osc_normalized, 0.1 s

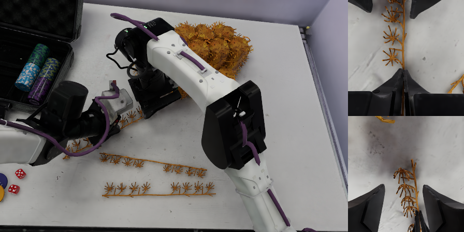R 399 -31 34, 5 -20 -98, -92 -40 3, 55. L 337 41 23, 42 -71 -56, -85 -52 1, 3. Camera 3 1 717, 47 -14 -87, -5 -99 13

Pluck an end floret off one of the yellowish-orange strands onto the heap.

[0.006, -0.013, -0.004, -0.012, -0.005, 0.002, -0.21, 0.000, 0.000, 0.000, 0.000, 0.000, 0.000, 1.00]
